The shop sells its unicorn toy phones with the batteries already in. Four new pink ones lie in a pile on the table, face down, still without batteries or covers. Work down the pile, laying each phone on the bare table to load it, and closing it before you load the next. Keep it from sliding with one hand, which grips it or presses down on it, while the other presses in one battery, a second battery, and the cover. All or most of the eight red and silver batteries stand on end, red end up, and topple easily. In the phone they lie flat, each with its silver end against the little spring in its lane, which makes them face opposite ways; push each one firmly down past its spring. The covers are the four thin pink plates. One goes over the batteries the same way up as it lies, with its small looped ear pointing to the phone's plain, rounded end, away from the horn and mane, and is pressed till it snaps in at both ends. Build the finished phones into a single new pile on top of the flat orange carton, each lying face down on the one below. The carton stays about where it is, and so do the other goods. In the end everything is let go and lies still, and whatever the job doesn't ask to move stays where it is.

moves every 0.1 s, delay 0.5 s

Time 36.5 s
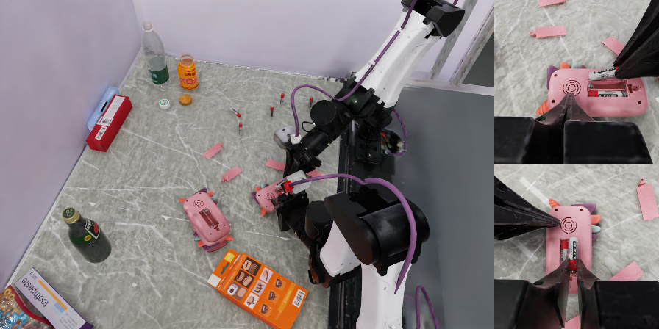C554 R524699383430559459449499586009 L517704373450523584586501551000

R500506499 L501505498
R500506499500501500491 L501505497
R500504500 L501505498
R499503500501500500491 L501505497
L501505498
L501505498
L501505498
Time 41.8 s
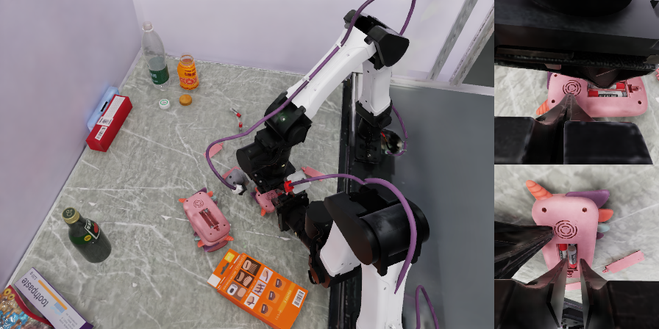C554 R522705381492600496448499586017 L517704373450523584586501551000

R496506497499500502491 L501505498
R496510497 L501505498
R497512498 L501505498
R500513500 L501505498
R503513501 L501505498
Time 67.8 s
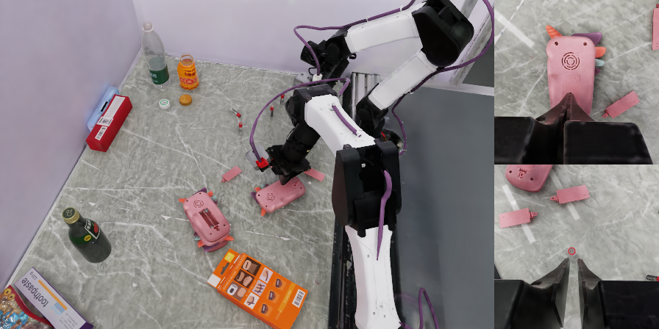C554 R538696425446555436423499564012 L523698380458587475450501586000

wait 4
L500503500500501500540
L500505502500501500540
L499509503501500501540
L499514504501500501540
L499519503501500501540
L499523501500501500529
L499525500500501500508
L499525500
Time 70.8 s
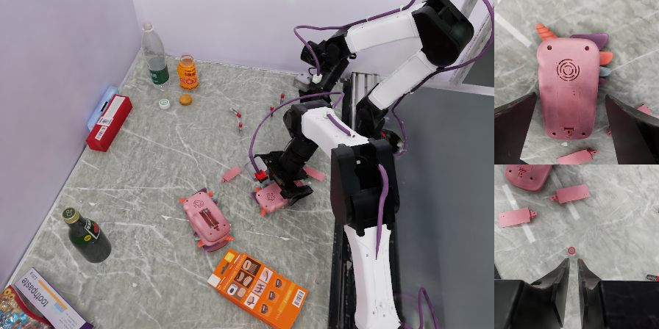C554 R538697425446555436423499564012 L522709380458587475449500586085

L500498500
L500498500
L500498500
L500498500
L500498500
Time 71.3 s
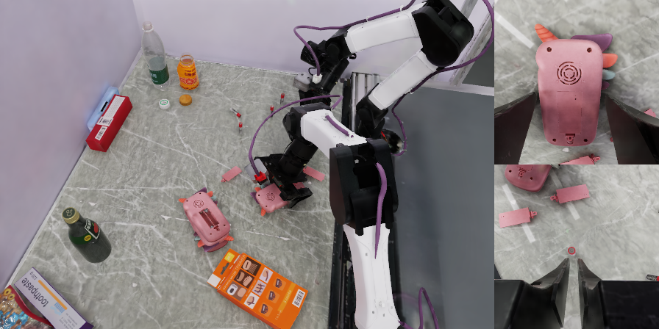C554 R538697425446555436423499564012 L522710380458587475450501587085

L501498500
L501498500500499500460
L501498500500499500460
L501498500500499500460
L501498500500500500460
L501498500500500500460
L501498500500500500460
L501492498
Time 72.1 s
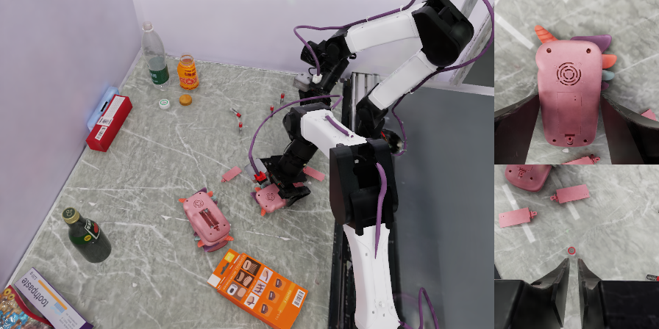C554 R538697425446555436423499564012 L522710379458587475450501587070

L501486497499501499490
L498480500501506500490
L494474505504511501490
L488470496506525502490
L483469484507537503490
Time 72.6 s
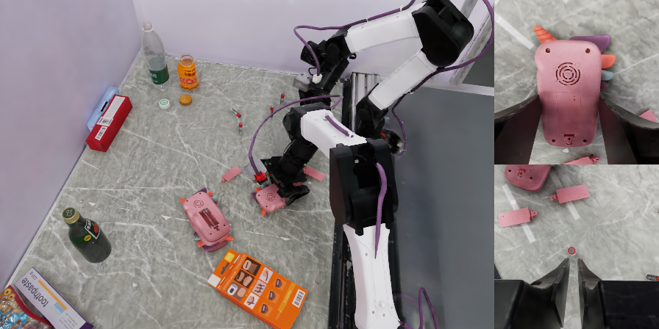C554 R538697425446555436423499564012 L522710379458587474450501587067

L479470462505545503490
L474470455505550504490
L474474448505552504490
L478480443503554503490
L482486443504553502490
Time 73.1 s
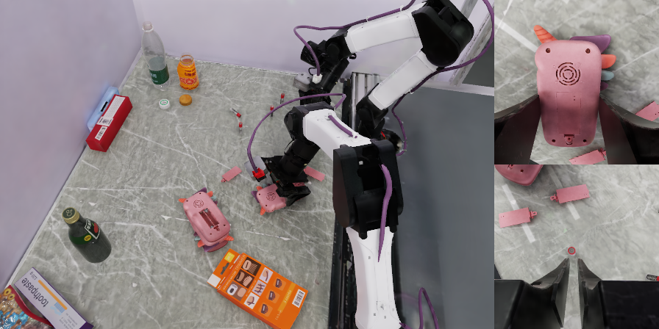C554 R538697425446555436423499564012 L523707375456587478461504592067

L483490443504552501490
L483495450506546502490
L483497457507540503490
L485503473507530503490
L487506486507522503490
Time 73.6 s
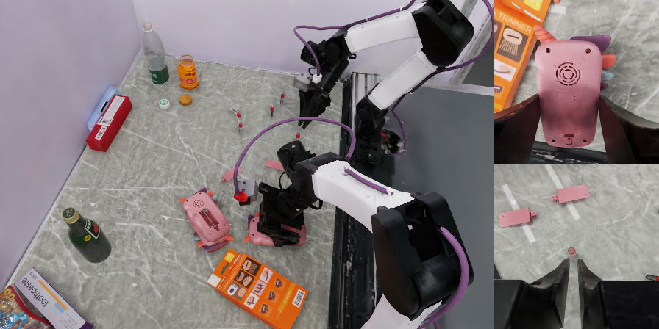C554 R538697425446555436423499564012 L517698344453588500512507599067

L489507498507515503490
L491506503507509502490
L490500509508506504490
L489496514508505505490
L489495516508504505490
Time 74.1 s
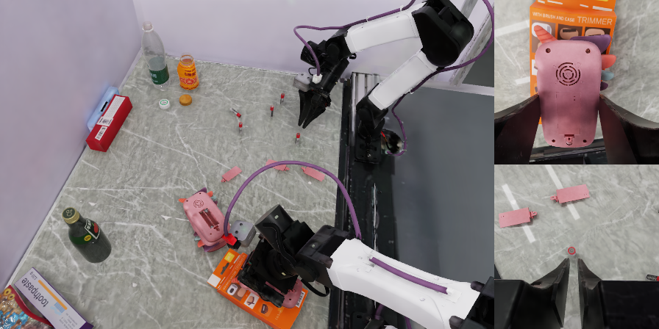C554 R538697425446555436423499564012 L512697317458589515544506590067

L490495515508504504490
L491495515508504504490
L491495515508504504490
L491496513507503504490
L492496510505502504490
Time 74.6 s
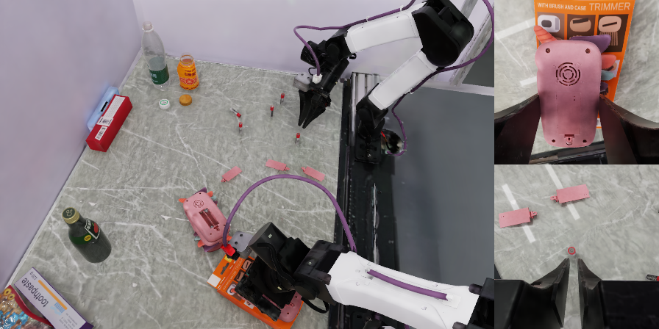C554 R538697425446555436423499564012 L512701312461591517551505586067

L494497506504501503490
L496498504
L498499501
hold
hold
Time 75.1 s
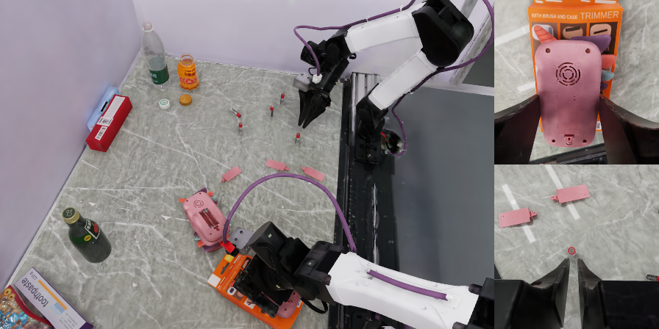C554 R538697425446555436423499564012 L511700315460589523553502585067

hold
hold
L500501500
L498502501500499501490
L498505501
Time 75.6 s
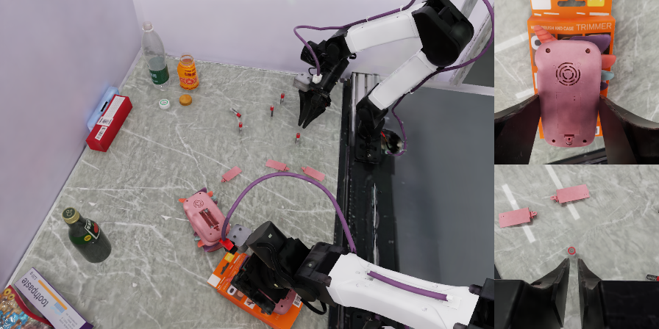C554 R538697425446555436423499564012 L509700316458587526554501584067

L498508501
L499509500
L500510500
L500509500499499499490
L501507499
L500505500
L500504500
L500503500
L500503500
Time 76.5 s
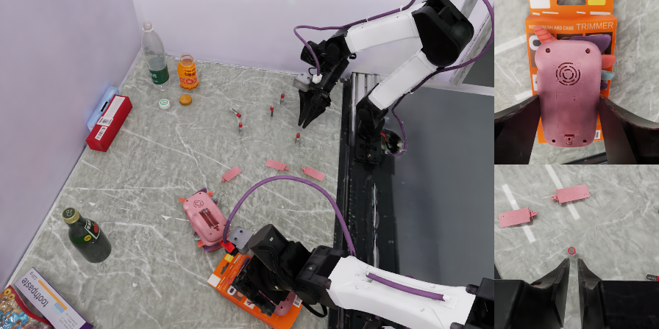C554 R538697425446555436423499564012 L509702316458587527554501584067

L500503500
L500503500
L500503500
hold
hold
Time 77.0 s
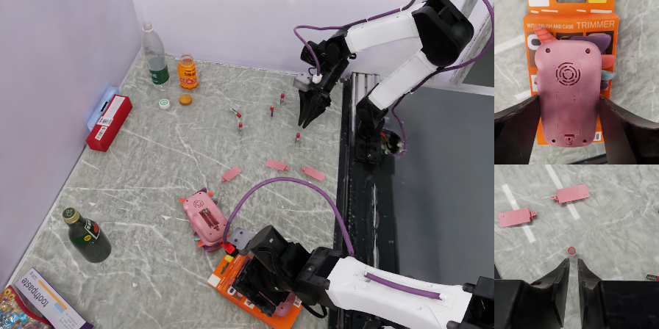C554 R538697425446555436423499564012 L509703316458587526554501584067

hold
hold
L500500500500500499519
L500500500500500499519
L500500500500500499519
hold
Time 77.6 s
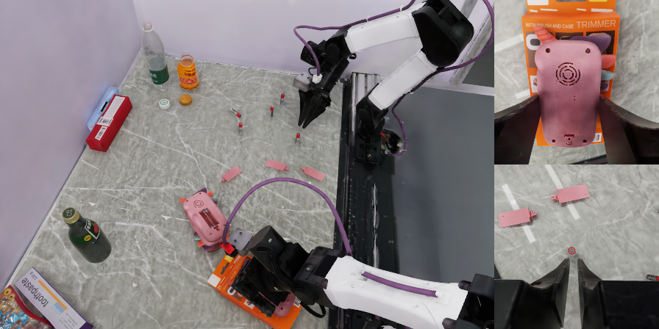C554 R538697425446555436423499564012 L509704316459587526554501584067

hold
hold
L500498500
L504496497498500498500
L509495493497500497500
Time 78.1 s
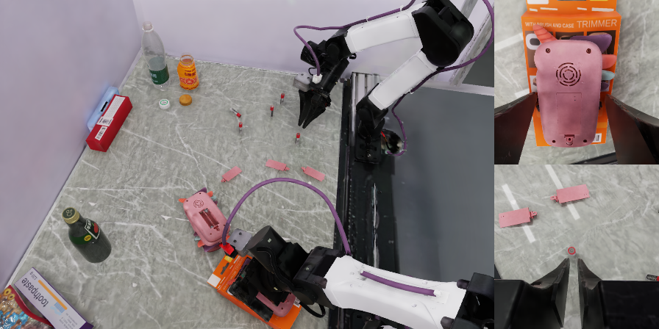C554 R538697425446555436423499564012 L509704316459588525554501584085

L511485492496500496500
L512476492497501496500
L506466497499501499500
L502463500
L498471507499504500500
L494479512499507499500
L483486528497513497500
L472488541496518495500
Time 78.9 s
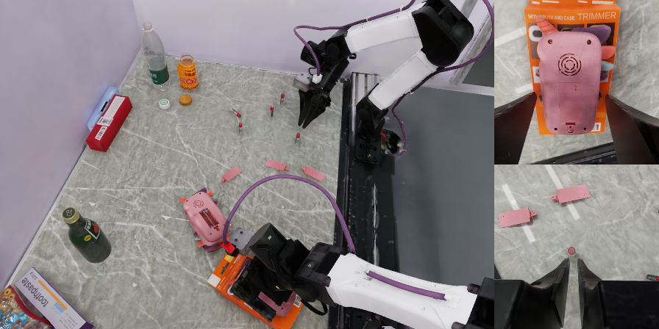C554 R538697425446555436423499564012 L511700315461589524554501584085

L463488554496521495500
L462489557496522495500
L464490555496521495500
L464492555496520495500
L467496550497517495500
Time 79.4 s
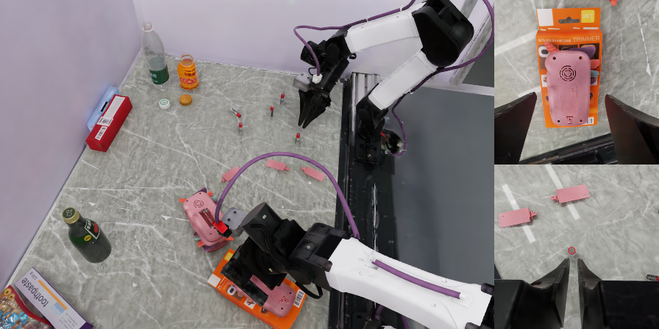C554 R538697425446555436423499564012 L505689321460588527557501582085

L471499545497516496500
L481503533498513497500
L488505524498510498500
L497506513498508497500
L501504508499506497500
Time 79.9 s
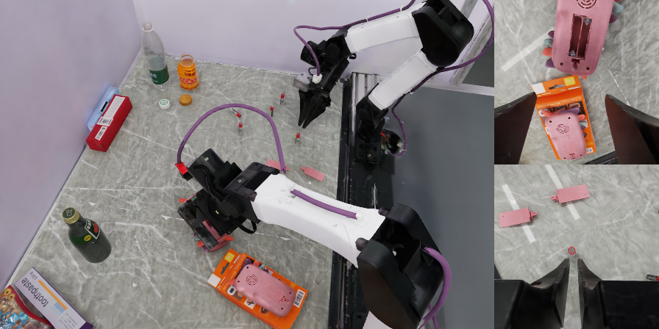C554 R538697425446555436423499564012 L485685345469590530573502568085

L504502505499505497500
L506501502499504498500
L506500501499504498500
L506500501500504498500
L506500501500504498500
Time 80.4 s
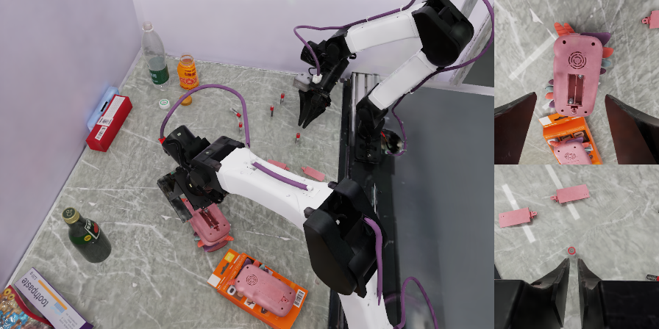C554 R538697425446555436423499564012 L475686357473591532579502561085

L506500501500504498500
L505500501499503498500
L504500501
L503500501
hold
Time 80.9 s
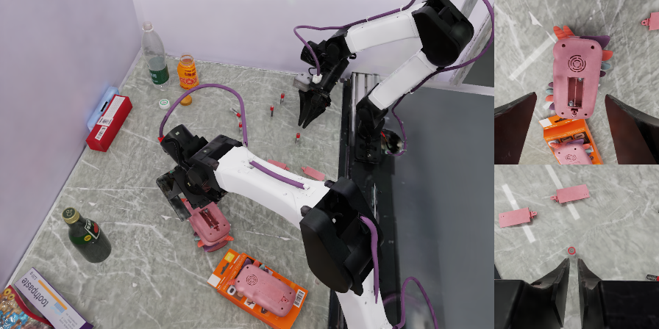C554 R538697425446555436423499564012 L474687358473591532580502560085

hold
hold
hold
L497503501501500501500
L495505503502500502500
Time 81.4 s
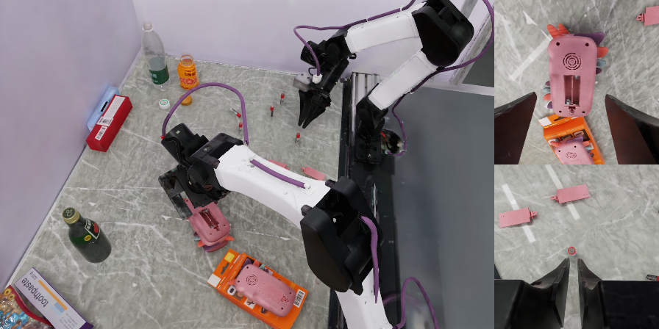C554 R538697425446555436423499564012 L476686358476591533581501558085

L495513504502500502500
L495520505502500502500
L497527503
L498529502
L498525502
L498520502501500501500
L498514502
L499511501501500501500
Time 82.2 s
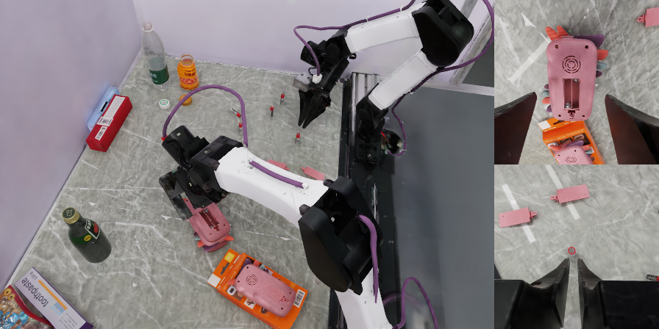C554 R538697425446555436423499564012 L476689359476591533582501558085

L500508500
L499505500
L499504501
L499504501
L499504501
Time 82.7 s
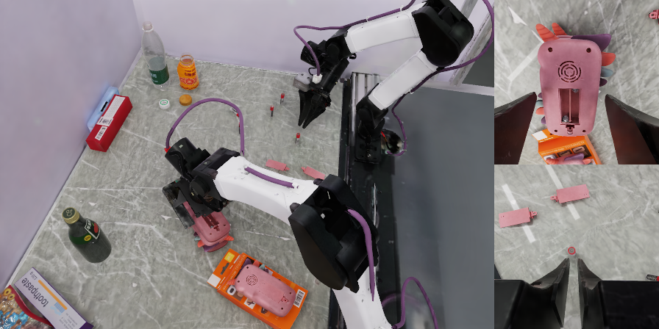C554 R538697425446555436423499564012 L476697358477592532582501558085

L499504501
L499503501
hold
hold
hold
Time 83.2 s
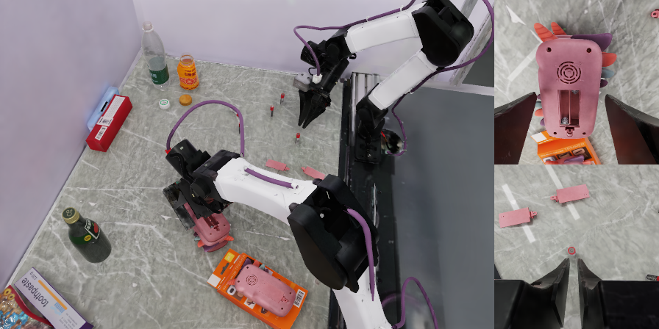C554 R538697425446555436423499564012 L476698358476592532582501558085

hold
hold
hold
L501500499499500499460
L501500499499500499460
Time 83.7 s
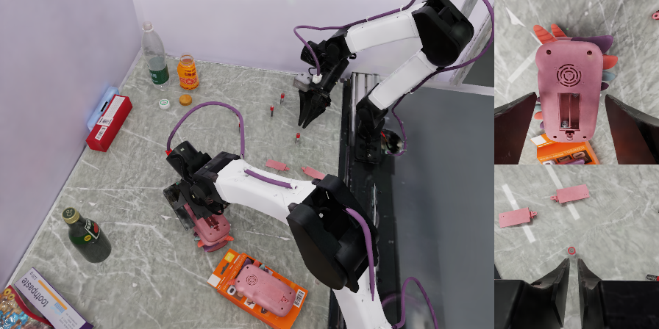C554 R538697425446555436423499564012 L476699359476591533582501558085

L501500499499500499460
L501500499499500499460
L501500499499500499460
L501499499499500499460
L502495497499499499490
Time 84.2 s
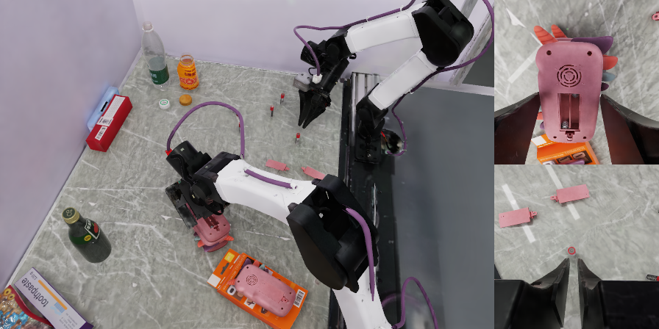C554 R538697425446555436423499564012 L476699359476591533582501558071

L504489496498498498490
L504485497499491499490
L503480499500484500490
L509480503501465502490
L514479506502449504490
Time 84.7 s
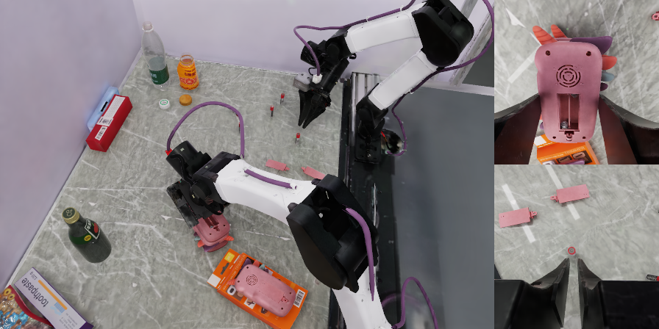C554 R538697425446555436423499564012 L476699359476591533582501558067

L524479508502441504490
L532479506502438505490
L534480502501437505490
L534481499500437506490
L532482499500437507490
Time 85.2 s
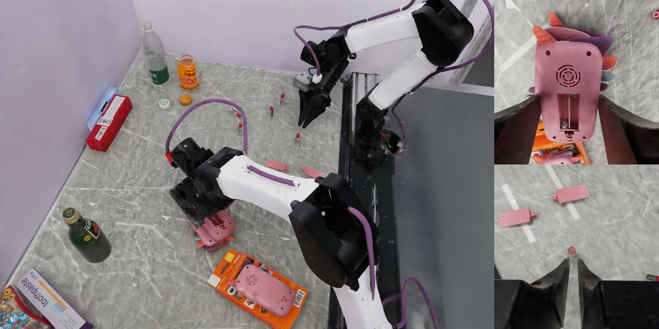C554 R538697425446555436423499564012 L480698359475593526573500569067

L530482502500438508490
L527490505500440508490
L525500504498442506490
L519509506498453505490
L512513508500463506490
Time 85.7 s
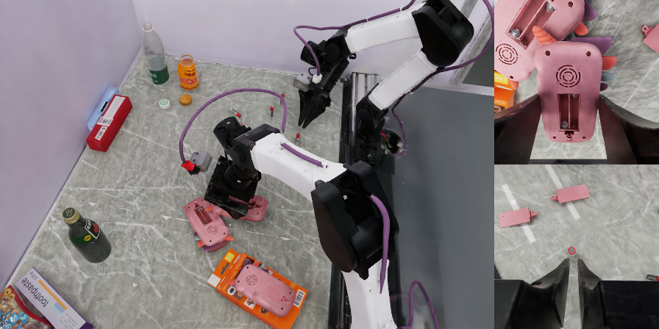C554 R538697425446555436423499564012 L497697365466594504519503598067

L504517506500479507490
L499519505501490507490
L494520500500496507490
L492523497499497506490
L492522494498498506490
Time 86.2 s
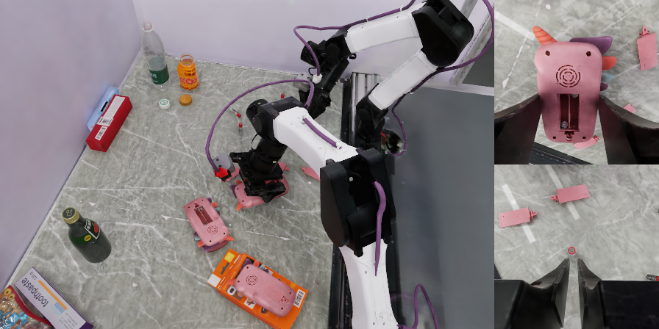C554 R538697425446555436423499564012 L510697375467593485461501592067

L492519493497498505490
L493513492497498505490
L492507492497498505490
L493504492497498505490
L493502492497498505490
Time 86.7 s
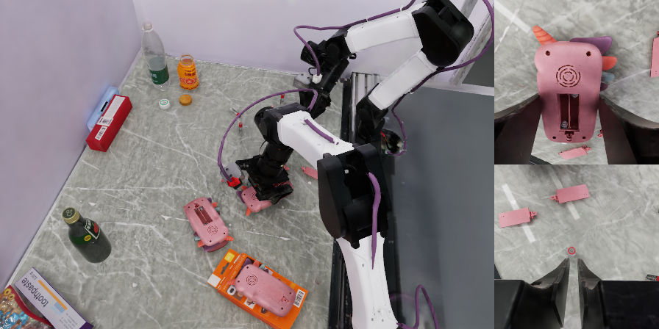C554 R538697425446555436423499564012 L513705377469593483452500588067

L493502491497498505490
L493502491496498505490
L493502491496498505490
L494501492497498504490
L496501494498499503490
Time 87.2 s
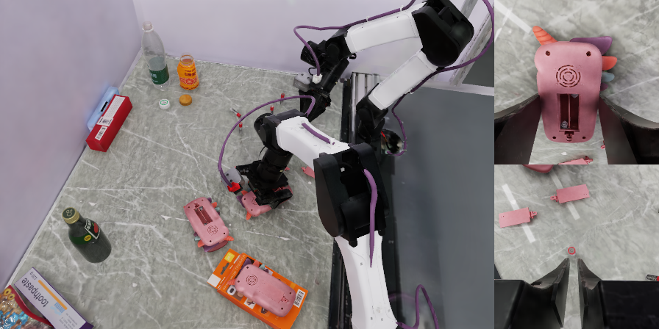C554 R538697425446555436423499564012 L513709376469593482452501588067

L497500496
L499499497
L499499498
L499500498
L499500498
L499499498
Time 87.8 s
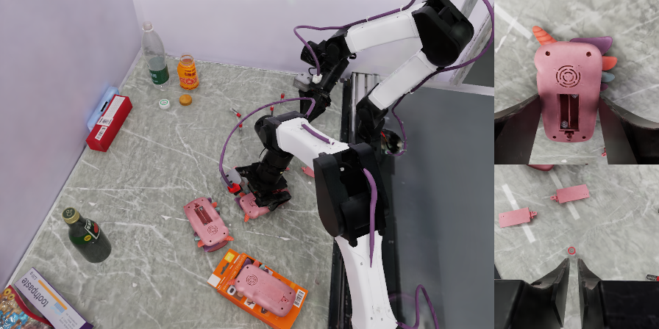C554 R538697425446555436423499564012 L511710375466592480451501587067

L499499498
L499499498
L499500498
L499500498
L499499498
R496502501501501501521 L499499498499500500519
R492504502501502502521 L499499498499500500519
R490509500501502502515 L500499498499500500519
R489514497501502502500 L501498502
R491517494 L503494501500499498500
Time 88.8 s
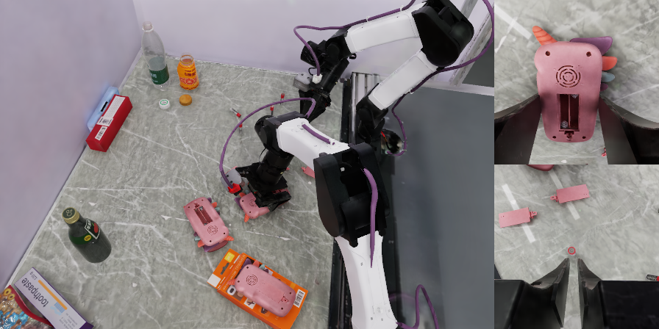C554 R538697425446555436423499564012 L511710375465592480451500587067

R492517493 L506490498499499498500
R494515494500501500500 L507480498498499498500
R496513495 L507470500
R498511497500500499500 L499461509502502501500
R501510496500499498500 L493457514505505504500
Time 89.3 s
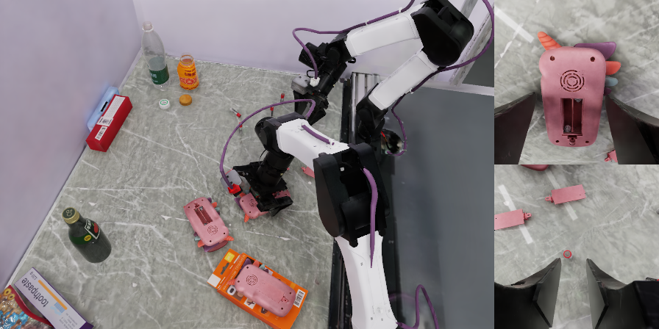C554 R536699425445555437424497564032 L511710374464591478451502587085

R502507498 L487460520506519513500
R502505498 L484464522505531521500
R502504500 L488468519504538525500
R502504500 L491470521504541526500
R502504500 L493474522504539525500
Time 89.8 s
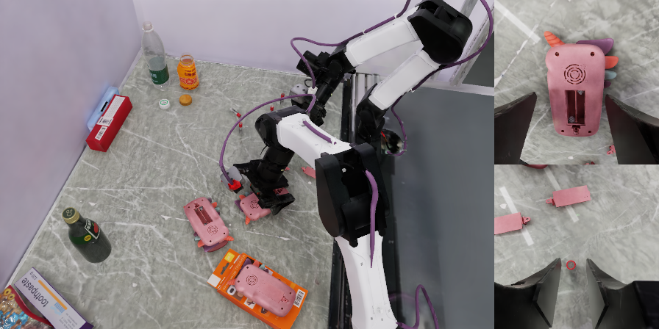C554 R535704422445554436423498564032 L511705372465590475450505587085

R502504500 L492476523504536524500
R502504499 L491476524505534523500
R501503500 L492475525506533522500
L493474525508531520500
L495472527510530520500
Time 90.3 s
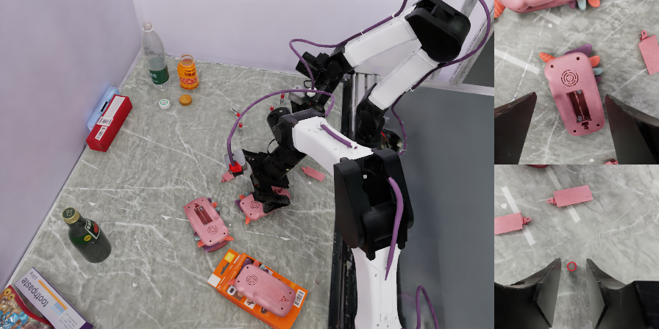C554 R535704421446554436423499564032 L509699371443581488481501598085

L496470528513528518500
L496470528516527517500
L497468529517528516500
L500468531519529515500
L500466531519531516500
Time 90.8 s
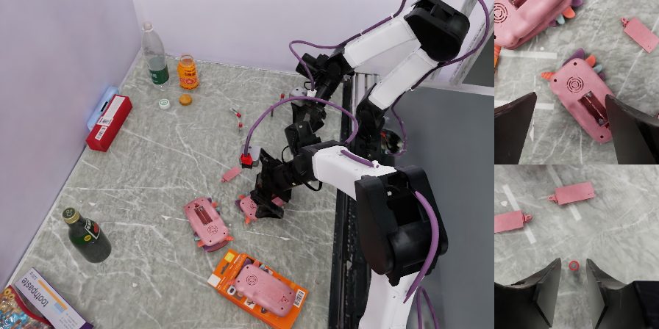C554 R536705421447555436423500564032 L508698368428569510518504598085

L500465530520532516500
L501463529521533518500
L503460530522535519500
L504459529523536520500
L505458528523536520500
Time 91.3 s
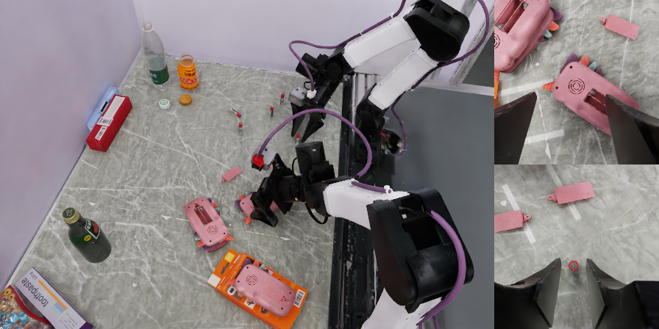C554 R536705421447555436423499564032 L508698367426557534544504590085

L505462524523533518500
L505467521521529516500
L505476518518524512500
L504484515514520510500
L504485514511515508500
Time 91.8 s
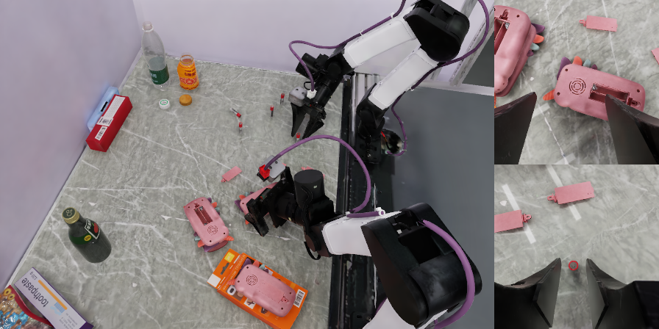C554 R536705421447555436423499564032 L507699366434545560568503573085

L503486513509512507500
L504481514509510506500
L503479515509509506500
L504479515509508506500
L504479515509508506500
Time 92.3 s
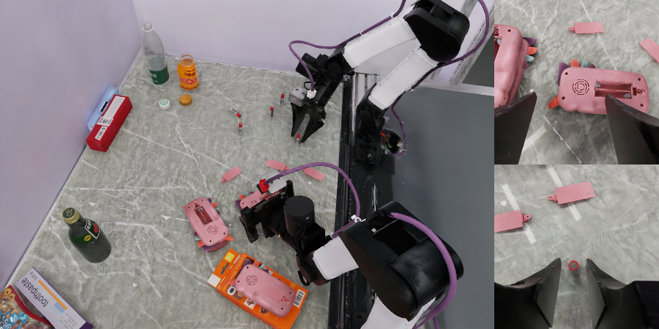C554 R536705421447555436423499564032 L505701364445535576581501558085

L504479515508508506500
L504480514508508506500
L504481513507507505500
L502484511507505504500
L501487508505503503500
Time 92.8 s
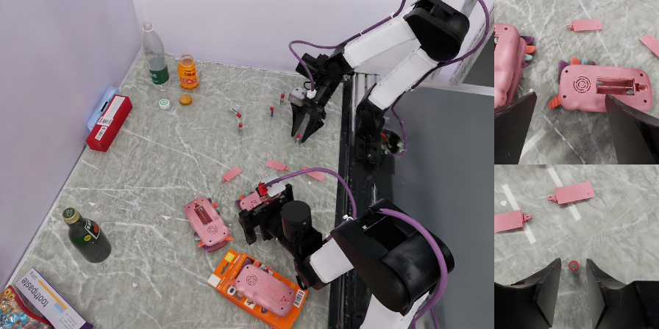C554 R536705421447555436423499564032 L505702364447534578583501556085

L499491505504501502500
L499494503
L499497501
hold
hold
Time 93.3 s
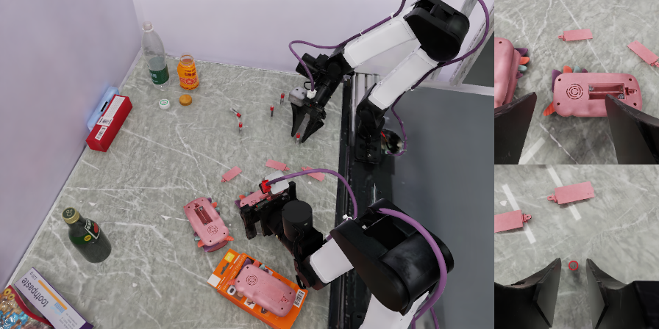C554 R536705421447555436423499564032 L506699366450530582586501552085

hold
hold
R500500500500500500468 L499499500501499501460
R500500499500500500468 L499498501502498501460
R500500499500500500481 L500501500502497502460
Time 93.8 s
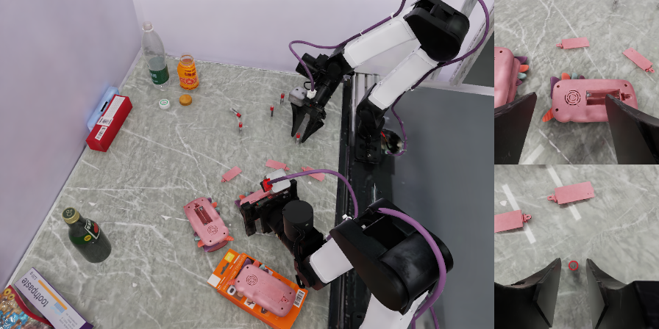C554 R536705421447555436423499564032 L506697367451526583586501550085

R500500499500500500491 L501505499502496501460
R500500500500500500491 L502510497501496501460
R500500500500500500491 L504514496501497500475
R503496499499502498491 L504515495
R505492498498503495491 L503513496501499500500
R502488499500507491491 L502510496501499500500
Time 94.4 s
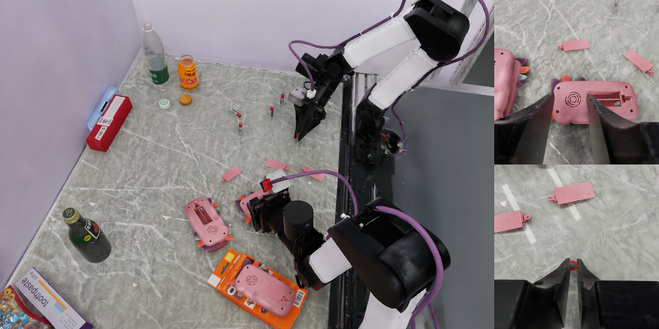C554 R536705421447555436423500564010 L506697368450524583586501551034

R499487500503510487491 L502508497
R494491497509515482491 L503507497500499499500
R491495494515519478491 L503509496
R491499488518519476491 L503508495
R489499487521519476491 L504509495498499498500
